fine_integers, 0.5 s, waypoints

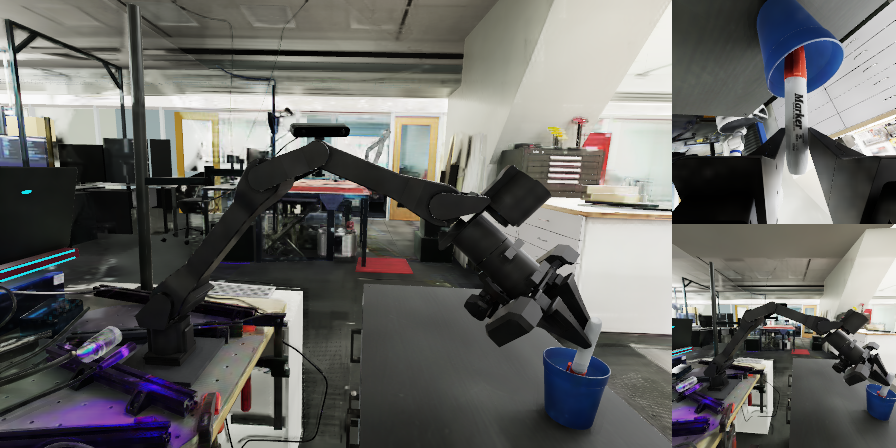R 607 -120 133, 69 -37 -63, 65 69 31, 16. Camera 322 -539 333, -6 98 -16, 100 7 2
60699,-12031,13338,9776,20269,-419,1606

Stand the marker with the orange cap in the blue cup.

60594,-11761,11632,9791,20224,-411,0
